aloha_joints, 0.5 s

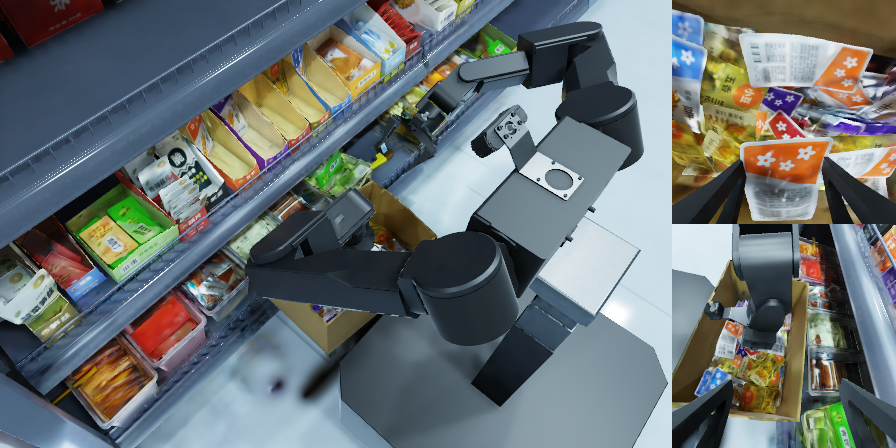R joints -56 59 75 -112 -44 34 19, 345 -120 560, 16 78 -60, 96 1 28, 83. L joints 56 -14 -100 89 -53 -72 24, 327 37 323, -10 -1 -100, -3 100 -1, 57. Camera -86 559 1455, 38 -42 -83, -74 -67 0
[0.983, -0.247, -1.738, 1.552, -0.928, -1.259, 0.427, 0.57, -0.981, 1.030, 1.305, -1.963, -0.776, 0.600, 0.330, 0.83]

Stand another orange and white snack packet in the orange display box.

[1.001, -0.496, -1.393, 1.807, -0.606, -1.293, 0.334, 0.54, -0.717, 0.829, 1.297, -2.062, -0.322, 0.184, 0.146, 0.83]
